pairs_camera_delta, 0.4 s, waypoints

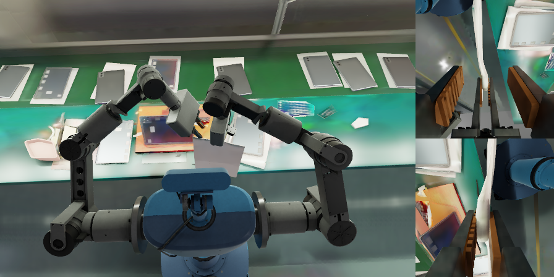R 43 0 939, 0 50 86, -22 84 -49, 8. L -27 -28 922, 50 52 69, 22 -85 48, 35. Camera 1159, -1 -50 -87

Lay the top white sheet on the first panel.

R: position x=+0 y=+0 z=+0 rotation rx=-0.1 ry=+0.0 rz=-0.6 grip=-8 | L: position x=+22 y=+24 z=+32 rotation rx=+0.1 ry=-0.4 rz=+0.2 grip=+1
